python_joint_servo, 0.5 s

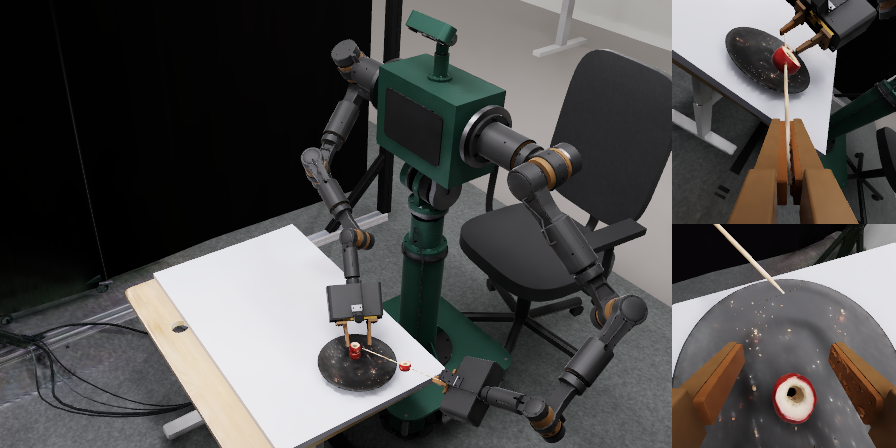R joints 146 -114 -17 50 31 -26 -136, 423 240 72, 35 68 -65, 90 -43 3, 48. L joints -82 -37 101 -74 58 -79 -97, 371 489 117, 10 -89 -44, -82 -33 47, 1. Camera 1208 1303 1343, -46 -68 -56, -83 56 0
right.servo_j([2.551, -1.990, -0.299, 0.865, 0.548, -0.455, -2.382])
right.gripper.move(0.048)
left.servo_j([-1.422, -0.650, 1.760, -1.286, 1.005, -1.381, -1.690])
left.gripper.move(0.001)

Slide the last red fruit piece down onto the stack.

right.servo_j([2.585, -1.948, -0.404, 0.801, 0.456, -0.058, -2.490])
right.gripper.move(0.047)
left.gripper.move(0.000)
